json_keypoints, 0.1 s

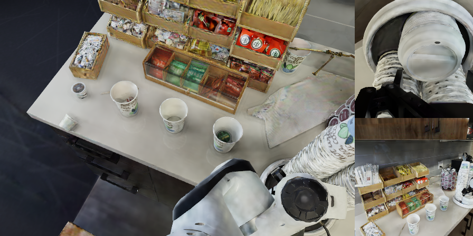R 484 -282 100, 35 -20 -91, 49 87 -1, 87. Camera 196 -82 848, 41 22 -88, 46 -89 0
{"arm": {"points": [442.0, -257.7, 209.8, 457.8, -329.0, 100.5, 510.2, -235.3, 99.7]}}

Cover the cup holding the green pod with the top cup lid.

{"arm": {"points": [436.2, -258.4, 209.8, 451.9, -329.8, 100.5, 504.5, -235.7, 99.7]}}
